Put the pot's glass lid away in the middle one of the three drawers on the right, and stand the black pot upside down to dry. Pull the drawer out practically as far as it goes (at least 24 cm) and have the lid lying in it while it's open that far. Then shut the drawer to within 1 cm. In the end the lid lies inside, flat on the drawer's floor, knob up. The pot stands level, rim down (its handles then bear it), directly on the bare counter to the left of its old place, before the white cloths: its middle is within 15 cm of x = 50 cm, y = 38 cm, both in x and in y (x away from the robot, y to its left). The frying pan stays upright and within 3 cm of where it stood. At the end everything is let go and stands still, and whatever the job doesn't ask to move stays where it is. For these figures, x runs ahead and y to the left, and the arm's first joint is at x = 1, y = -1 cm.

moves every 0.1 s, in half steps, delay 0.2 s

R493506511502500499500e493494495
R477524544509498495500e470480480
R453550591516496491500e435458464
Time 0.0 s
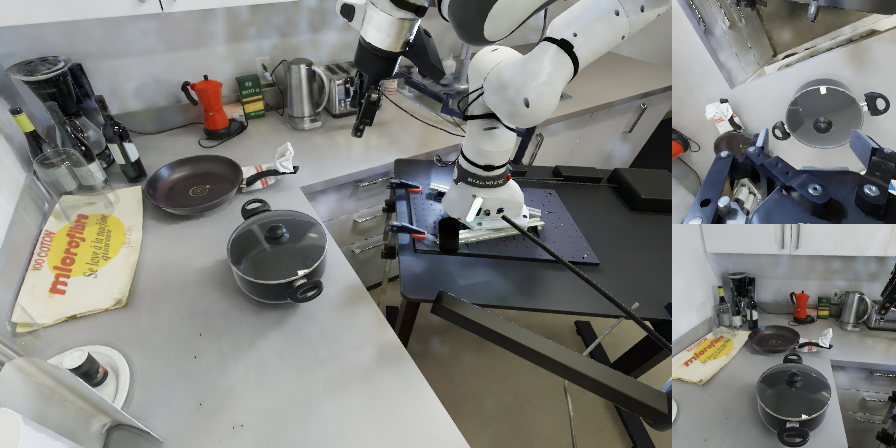C542 R509577411476595519502519402089e640499428

R434582646522490483500e390438450
R433618691525484472500e343422448
R446650718523478464500e301416463
R472676724516474456500e273422490
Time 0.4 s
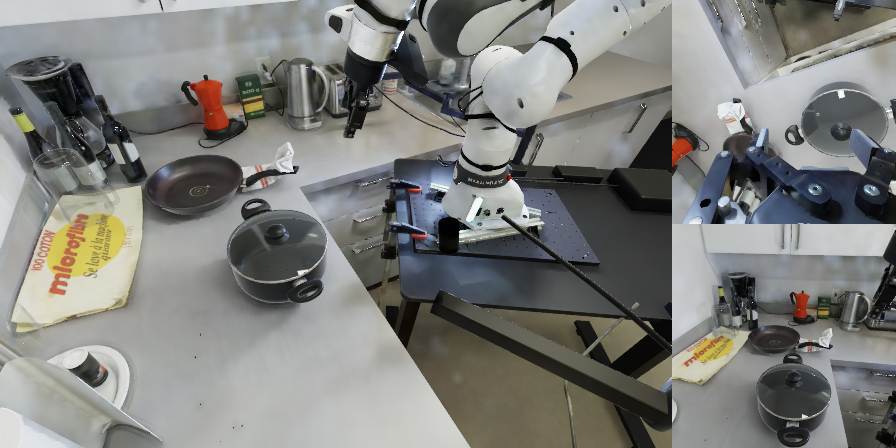C542 R503586428481594528506530405089e629494424

R487634653506480466500e322446508
R510642637499476466500e322460536
R530646628493470467500e330476561
R551654628487466466500e332488581
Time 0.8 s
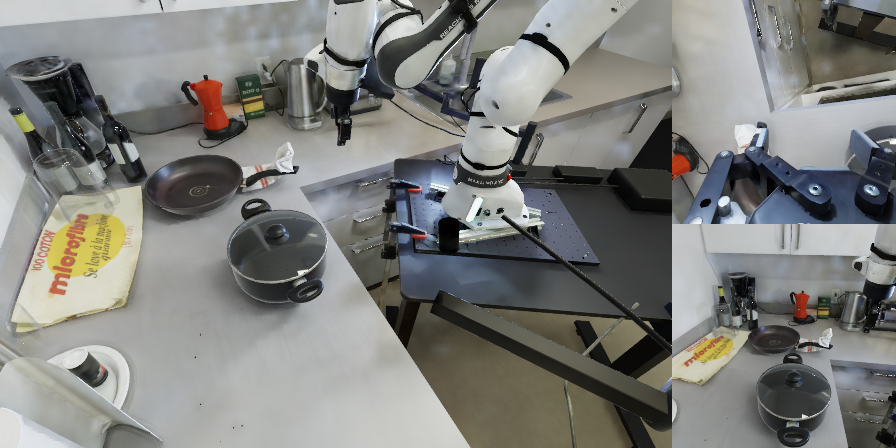C542 R502609457496594533521534408089e604485423

R567656609480468470500e345500596
R564636574477472476500e374508598
R543598542480480486500e412512579
R518554520489486493500e449508548
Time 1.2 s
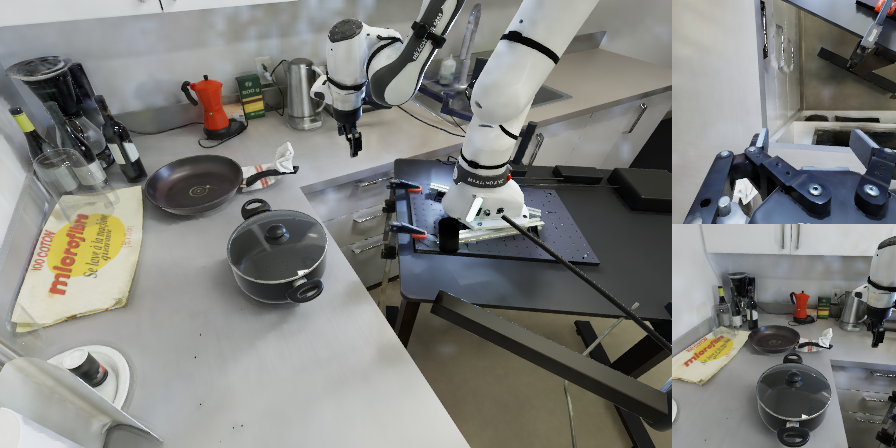C542 R512630474507596527540523411089e585483431

R500520512495490499500
R489500509501494502500
R487494510502494503500
R489494509
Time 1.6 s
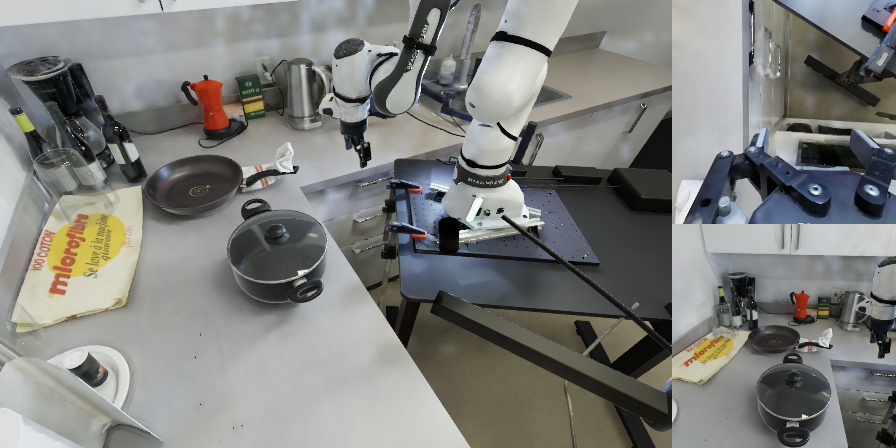C542 R516638476510597522544516412089e576484439

R492494509
R493494508
R497496506
R498498504
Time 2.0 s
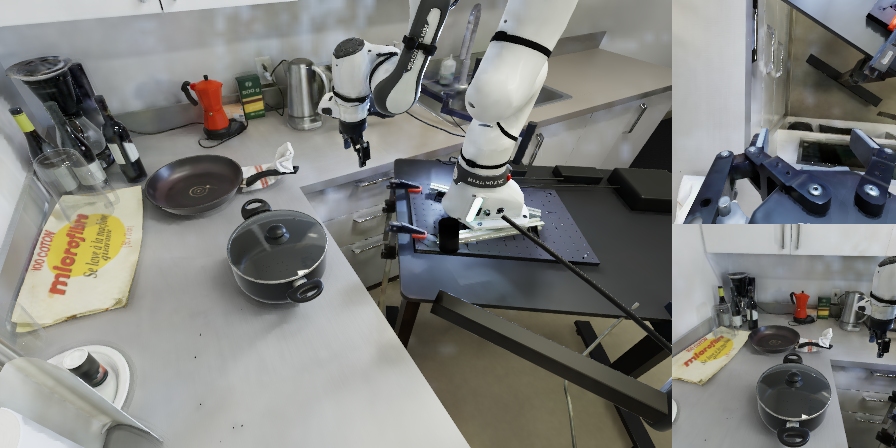C542 R515638476508597523545517412089e576484439

hold
hold
hold
R501528506501500497483
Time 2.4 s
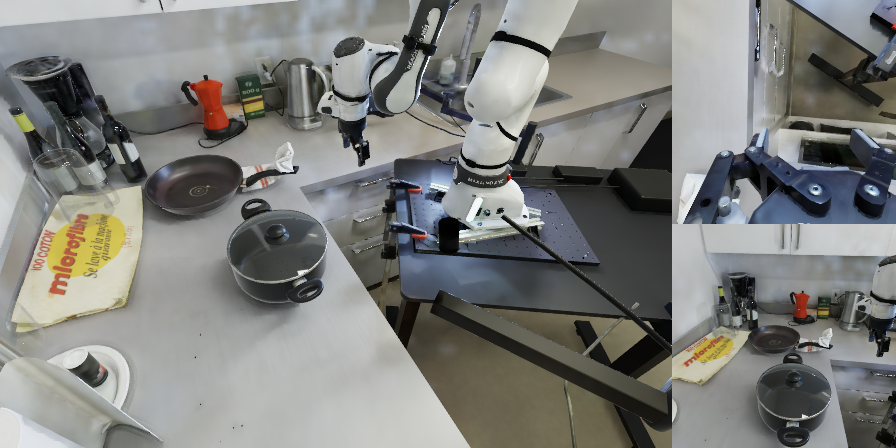C542 R514637477508597523546517413089e576484439

R501558513502502496483
R498586517503504494485
R494578510500506496500
R490590510497508495483
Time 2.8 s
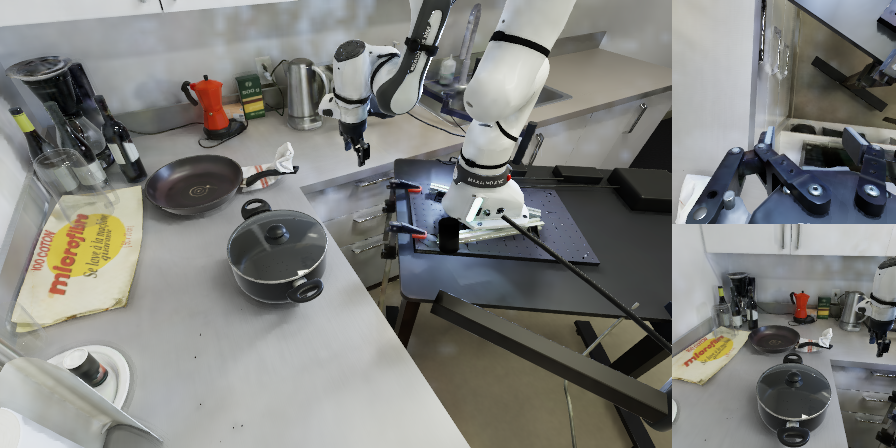C542 R516641479508596527548520415072e573485443

R488596516498508497483
R490604519501506495485
R492586514500506496500
R491590512500506496485
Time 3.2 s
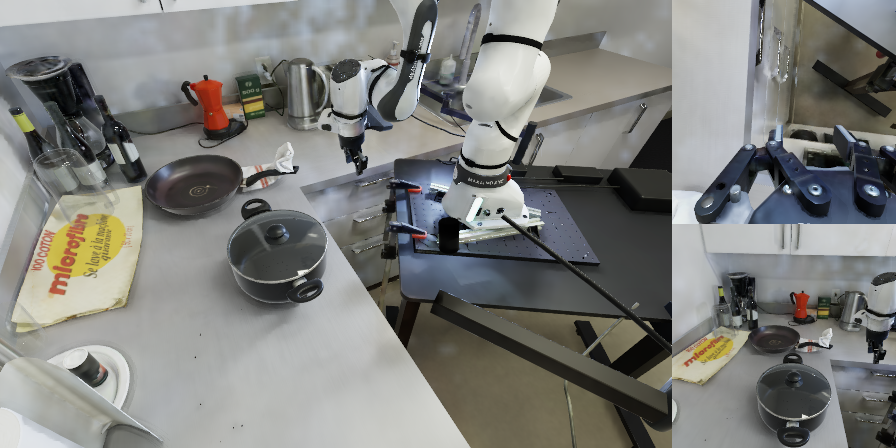C542 R515652481511596527548519415054e563491454

R487594514502504496485
R489602518504504495487
R491582512504504495500
R492588514504504495487
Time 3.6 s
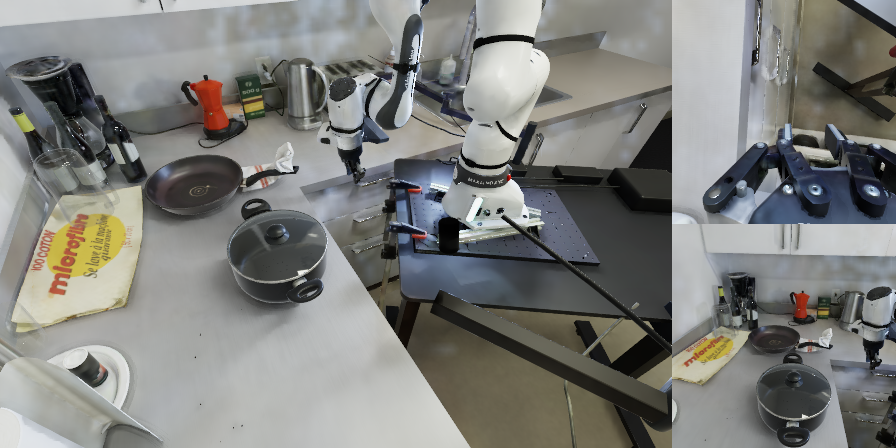C542 R515663484513595528549518415039e553498462

R492592518506504494487
R493600525508504493489
R496582521506504494500
R497588523508504493500
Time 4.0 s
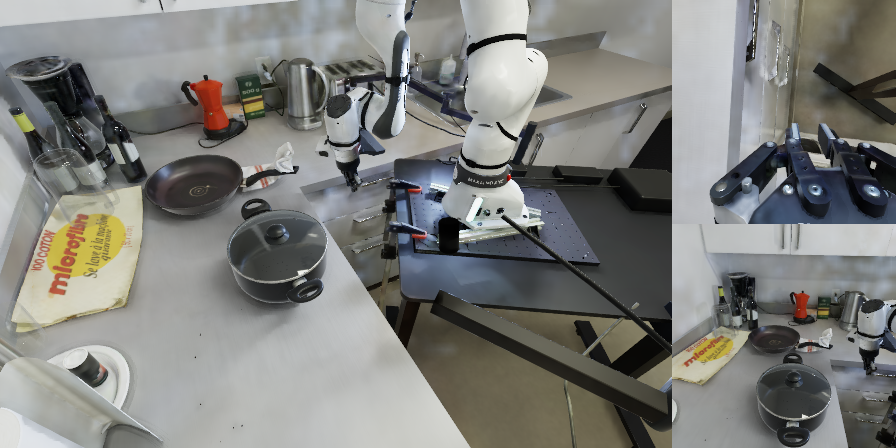C542 R514674486514595528549518414026e545507468

R496592525509504492500
R496602530511504491500
R500582523509502492500
R500588523512504493500
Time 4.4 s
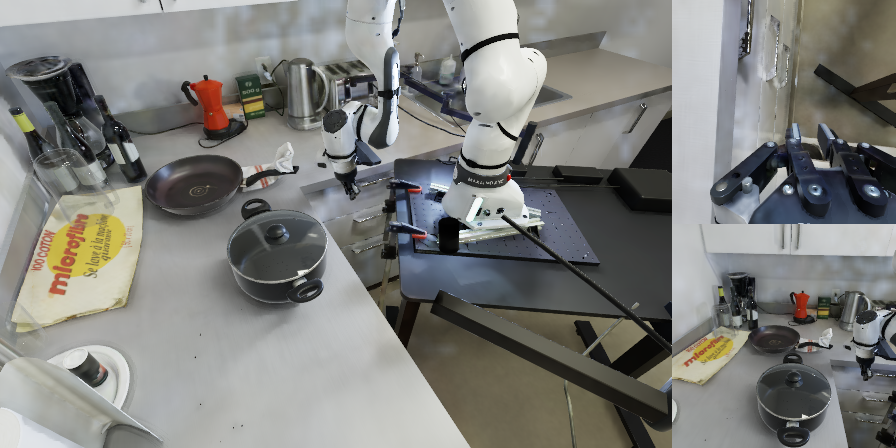C542 R513685489517594528548517414026e538517473

R502592527514504492500
R500600532516506491500
R502580527514504492500
R514576536523512491500
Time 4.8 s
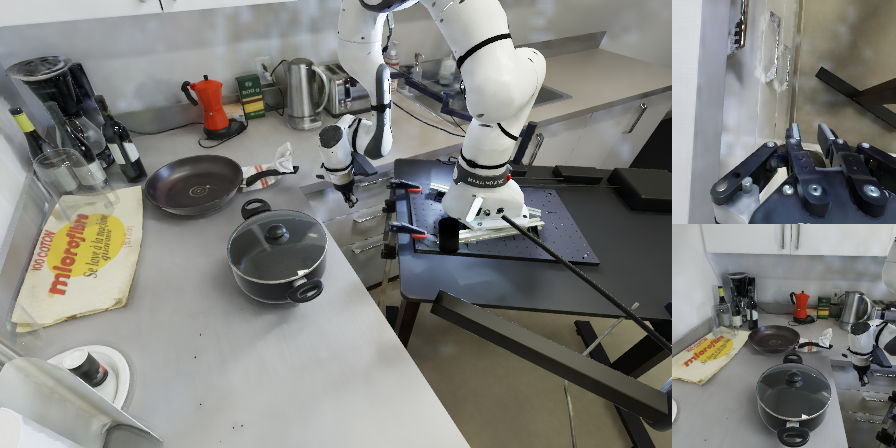C542 R513696491520593530548518414026e532527476

R525572548534520492500
R531574558541518490500
R533580564543514491500
R529576562541508490500
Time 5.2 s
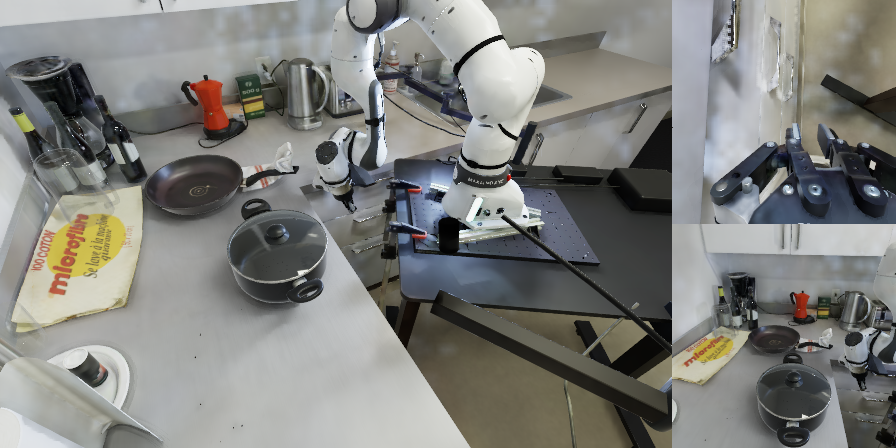C542 R515706496525589538542525413026e527538476

R528580565536506495500
R530580568535506501500
R530582573534506503500
R524562558527504503500
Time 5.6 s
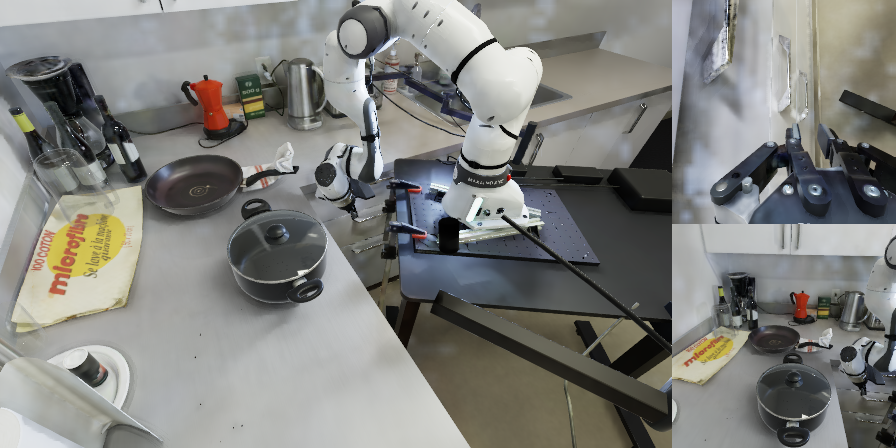C542 R519716504530582549539537416026e522549474

R527562554526508501500
R530564556529512497500
R536568562532514495500
R531556547525512495500
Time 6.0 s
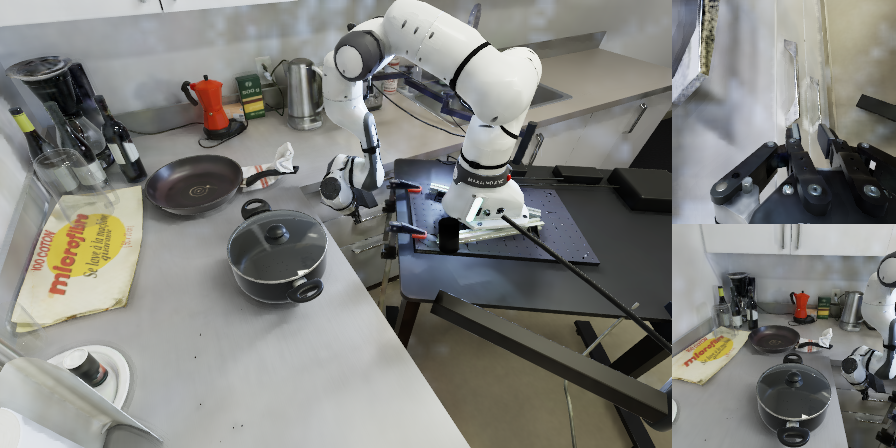C542 R523725512531577556535545418026e521560474

R534558538525512490500
R533554534524512486500
R532550532522512483500
R531548526520508482500
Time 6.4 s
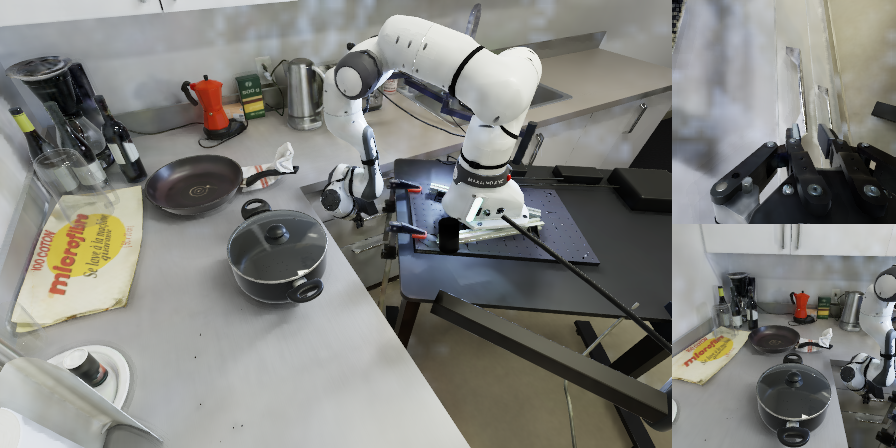C542 R528732517537570561531552420026e521571474

R525540520516506484500
R527528515518506483500
R528516512517506481500
R528508509517504481500
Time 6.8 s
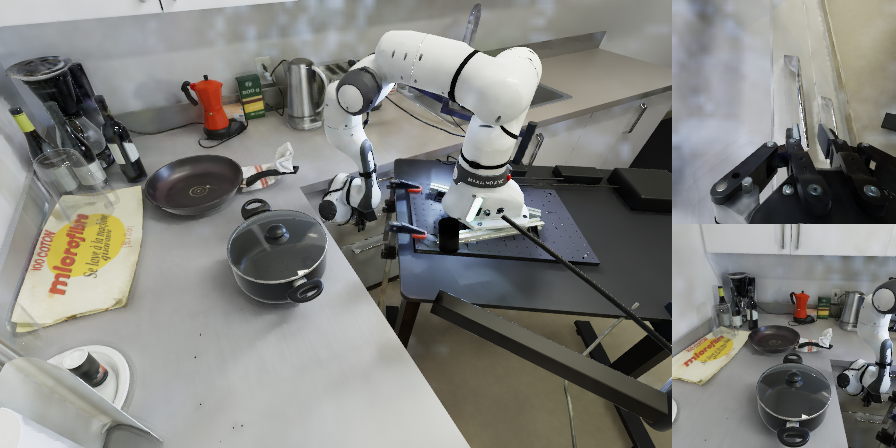C542 R531738520544564563531555422026e522579473

R527504507517504481500
R527502507517504481500
R529502506517504481500
R524502505514504485500
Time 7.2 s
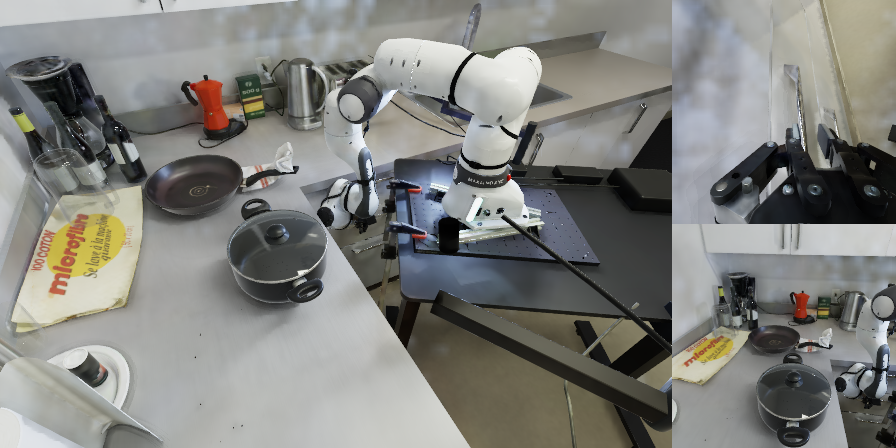C542 R534739522550558565532557424026e523584472

R517500502511502487500
R514498501508500491500
R512496500507500492500
R512496500507500492500
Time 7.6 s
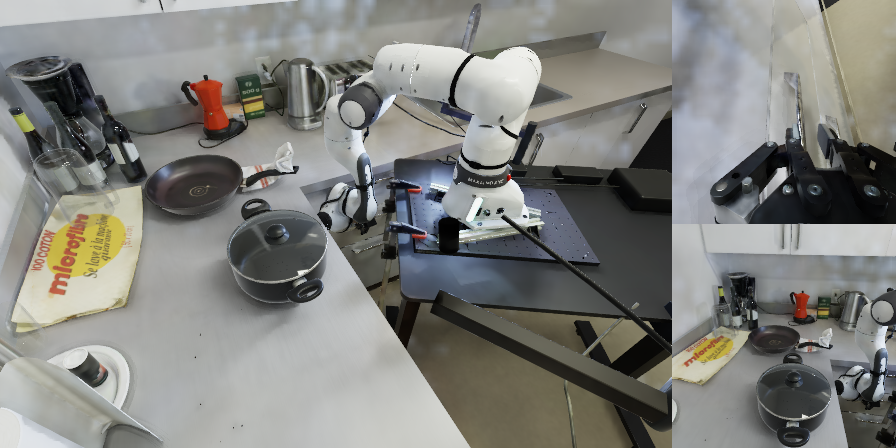C542 R536740522552554566533558425026e523587471

R512496500507500492500
R509498499506500494500
R504498500505498497500
R502498503
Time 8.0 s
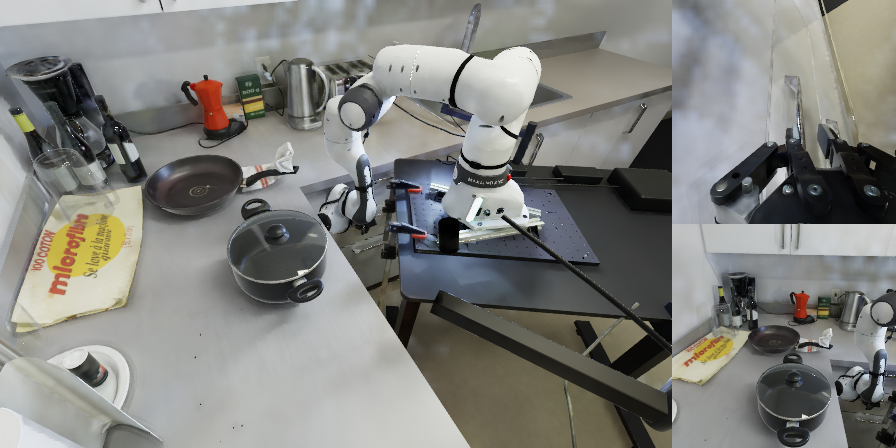C542 R537739522554552566535558426026e523588470

R501498506
R500498504
hold
hold
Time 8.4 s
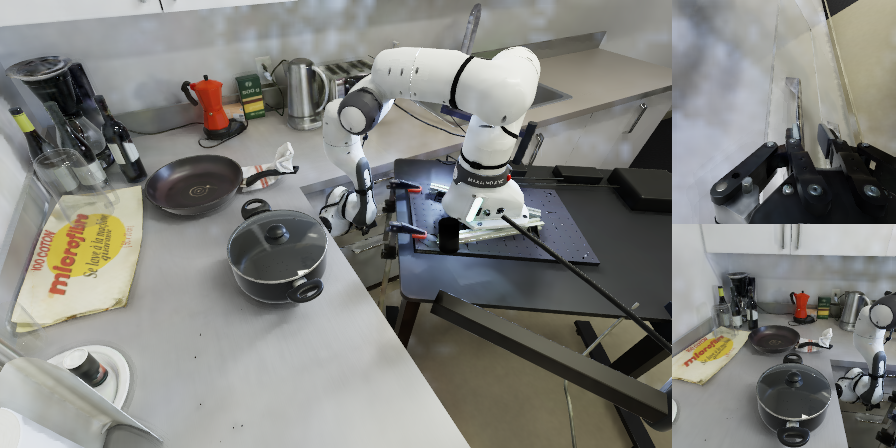C542 R537739522554550568536559428026e522589469

hold
hold
R502510508499502503496
R505520516
R502530524498500504500
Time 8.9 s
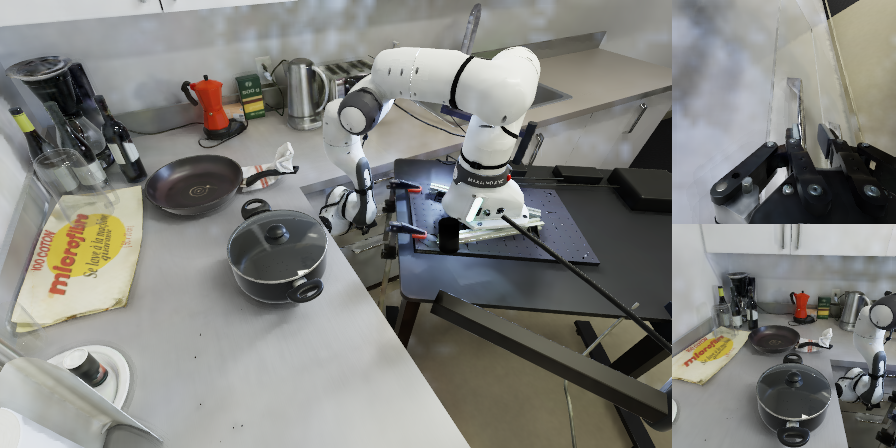C542 R537739523554550568536559428026e522589469

R503540526
R499546526
R495550524495500503500
R494542517492500502500
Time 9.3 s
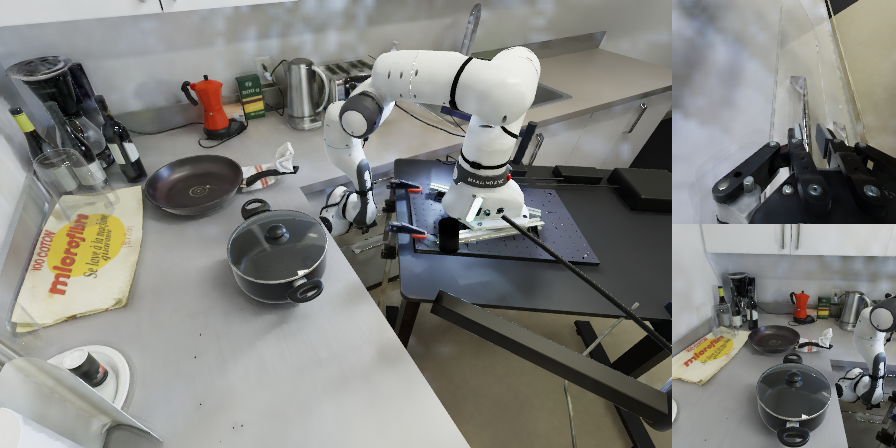C542 R537741526553549569536561429022e524592469

R496532509492500502500
R499524505494500501500
R499518503493500500500
R498514501493500500500
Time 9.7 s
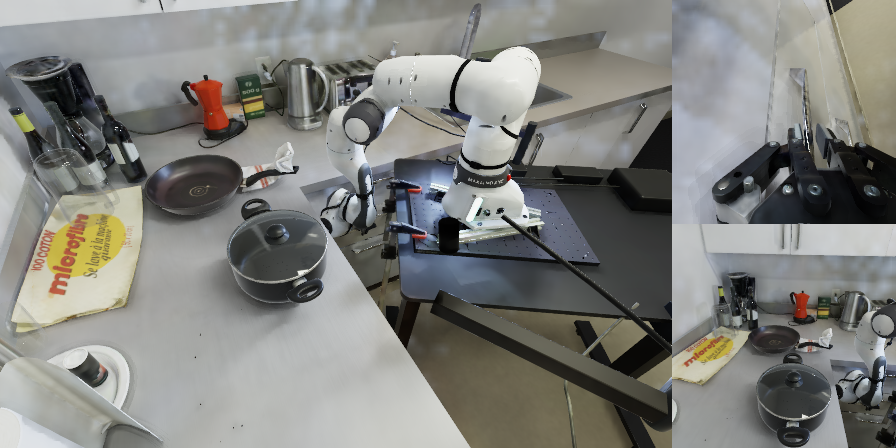C542 R536745528553549569535561429022e525596469

R499512503493500500500
R501510502494500501478
R503508501496500500478
R502504499497500499481
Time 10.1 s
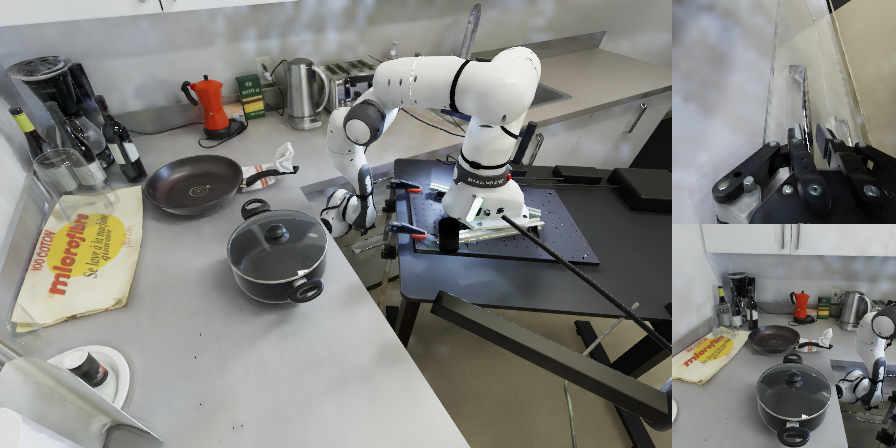C542 R536746528553551568536560428020e526597470

R500504500498500501488
R500504500498500501488
R500504500498500501488
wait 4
R507504484
R514504471
R526502448498502497490
R537502423496504493490
R547502406495504491490
R552502394495506491490
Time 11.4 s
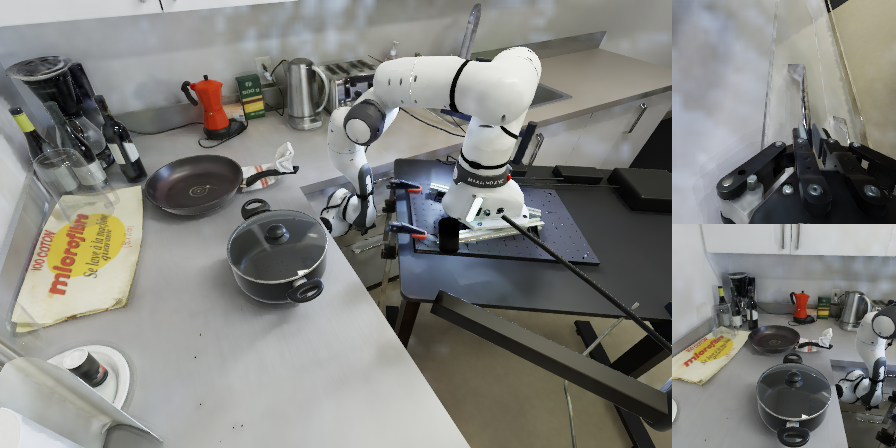C542 R537746528553551568536559428013e526596470

R552502394495506491490
R543502411497506495490
R538502422498506497490e492494491
R534502434e494496494
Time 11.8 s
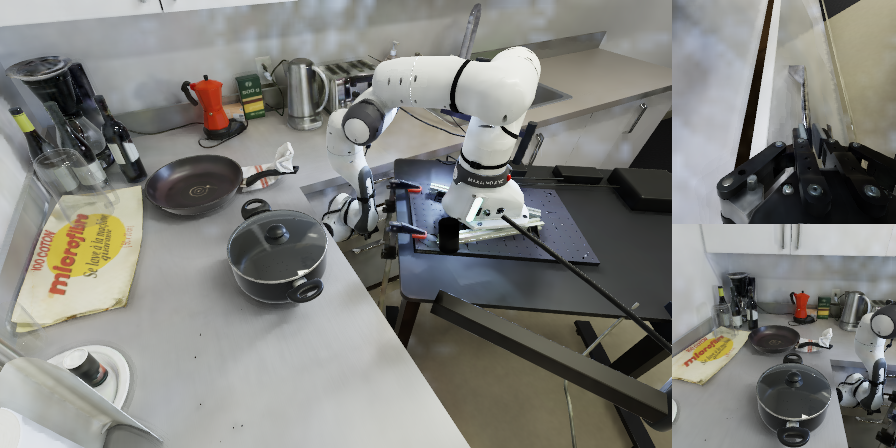C542 R541746519556550566538556426013e525596468

R529502442499506498490
R527504447
R527504450
R527502450
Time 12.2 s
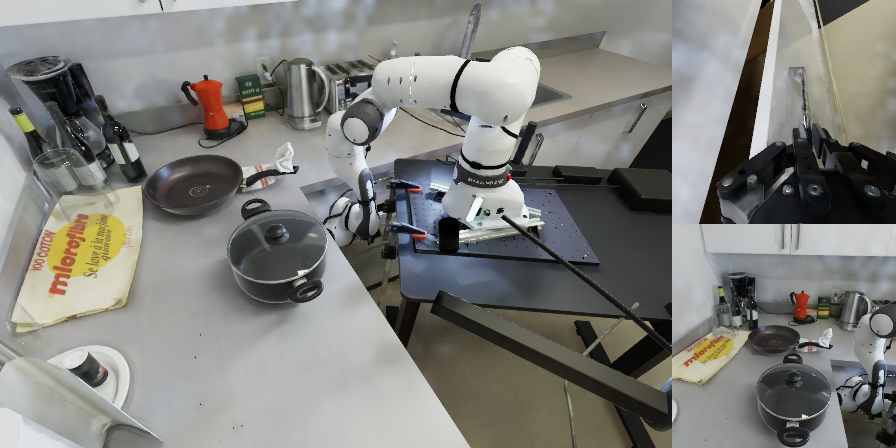C542 R543746514558549566538555426013e524596467

R526502448500504500490
R527502450
R524502454
R522502457
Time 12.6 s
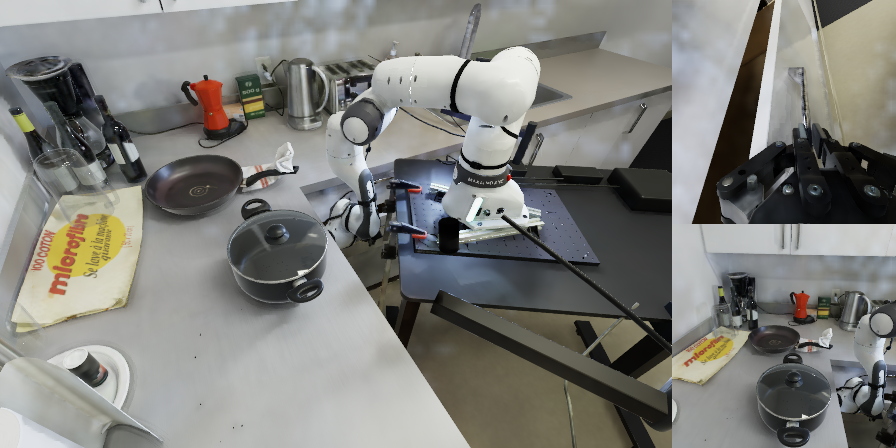C542 R544746512558548565538555425013e524596467

R519504461
R518504464
R518504467
R518504467
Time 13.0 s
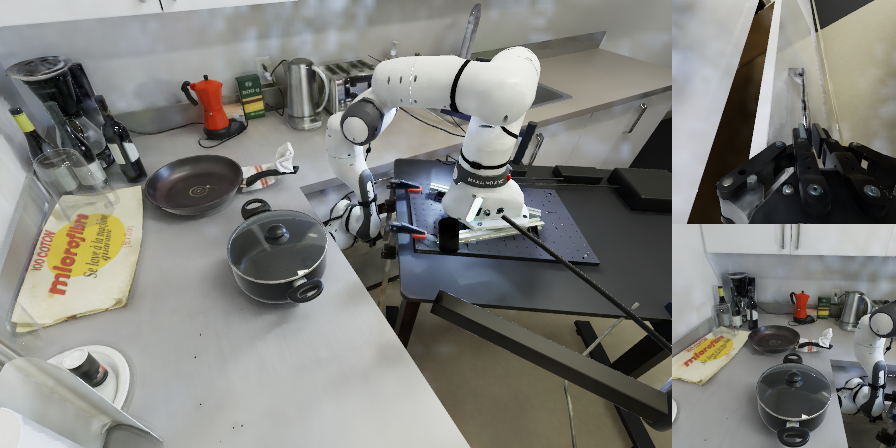C542 R545746511559548565538554425013e524596466

R518504467
R518504467
R511502482502502503514
R503502498506502506509
R505490493506502506509
R507478489506504503500
R506464487503504498500
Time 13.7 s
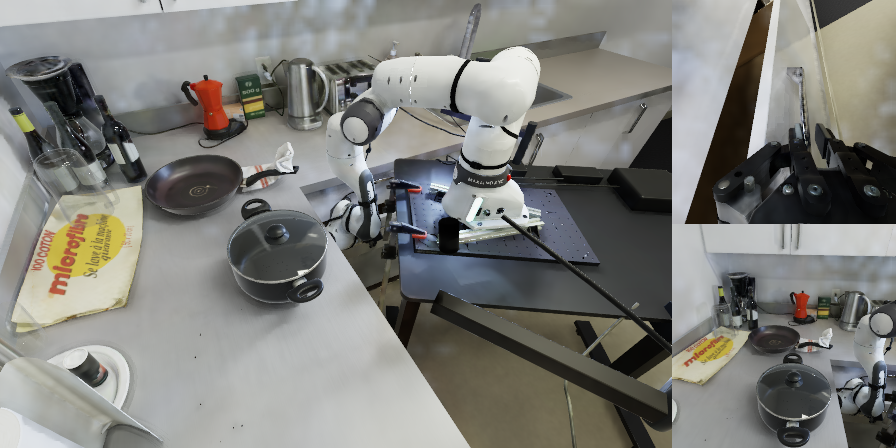C542 R545747510559549565537555425021e524596466

R509454483501504495500
R512444484499506494500
R513438486496508493500
R518434494494514494500
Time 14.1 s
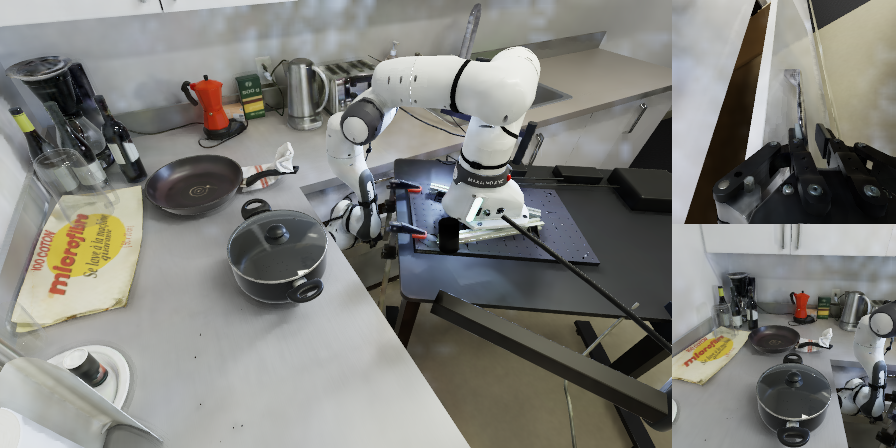C542 R546746510560549564536554424021e524595467

R521434504494520494500
R524432514494526497495
R525430520493528500495
R493420532492512514486
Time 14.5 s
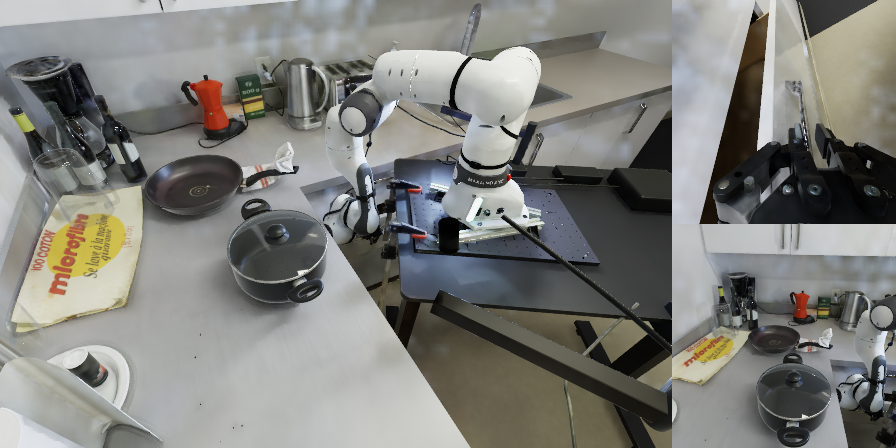C542 R547741511565549557531551420021e524589471

R457412538492496530490
R427424538496478537489
R406434538505468541500
R425444530509472532500
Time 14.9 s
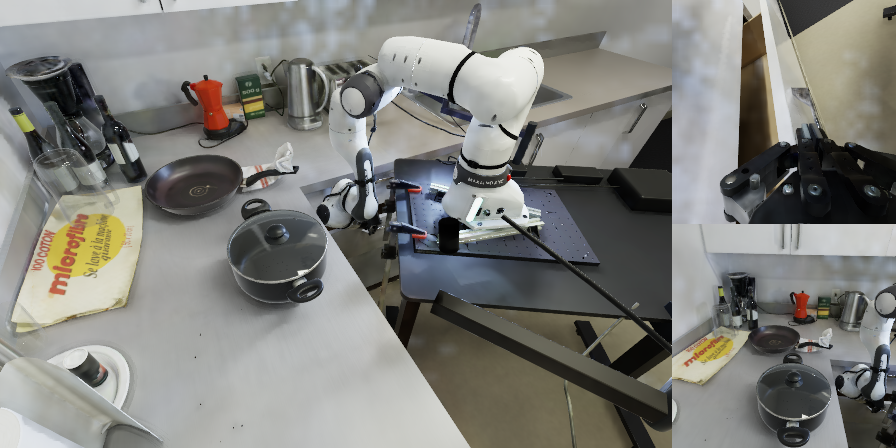C542 R545736516562560551522549415006e525581477

R420458518509470532500
R419470503508468534500
R412474484506464538500
R410472469504464539490e460456438
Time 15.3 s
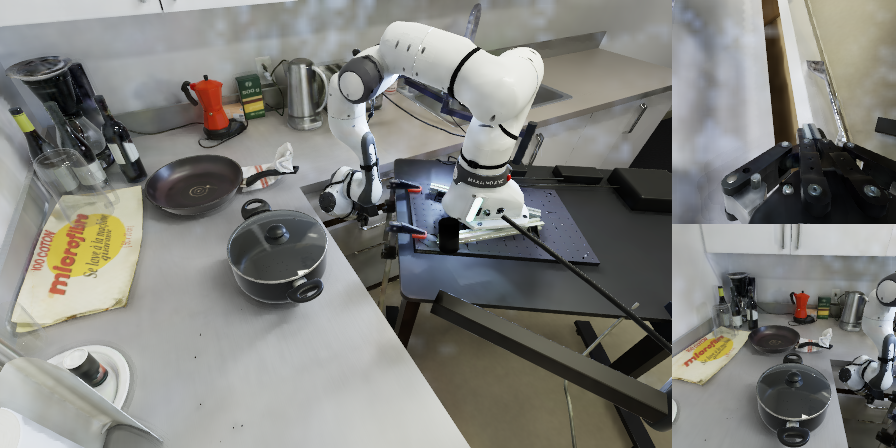C542 R532733521543568559526554420003e523573477

R434470466501472530497e466460446
R433480465497474527498
R427490466495472528500
R446490474497480523500
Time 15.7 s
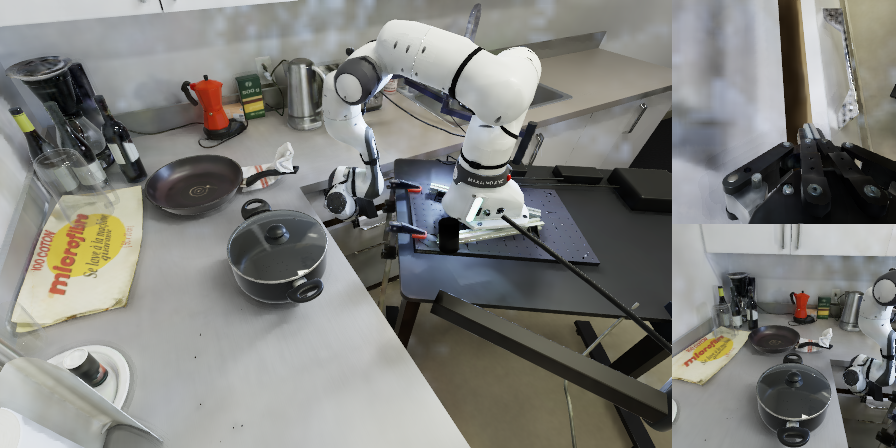C542 R520733518521574564529558424000e520571473

R451506482497484518500
R452524484493486516500
R454532464485486513500
R463540443478486510500
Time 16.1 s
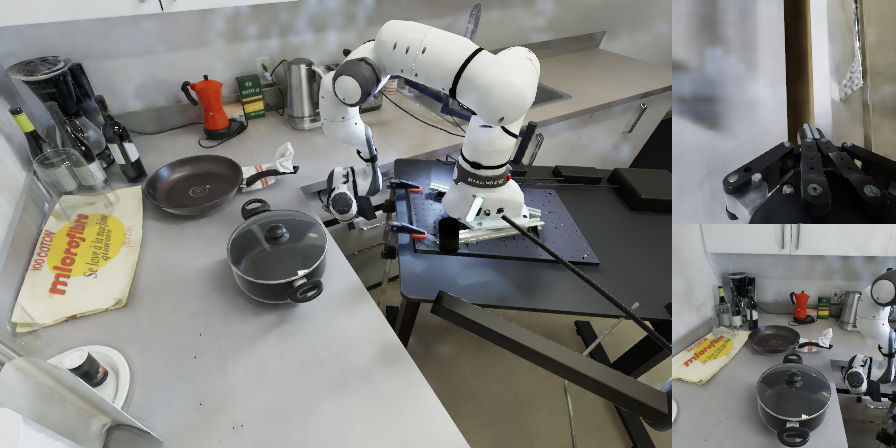C542 R512734516508576564531559425000e519571471

R482538413469490506500
R500536387462492501500
R510532386463496500500
R517528370461496500500
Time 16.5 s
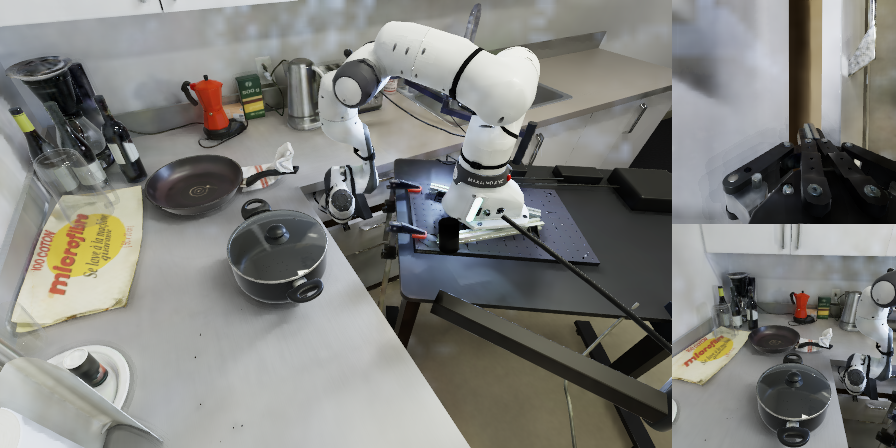C542 R507736513502582558534554423000e519571471

R520522359459496496500
R521516377466498497500
R523510376463498496500e511492519
R522506374462496494500e514492524
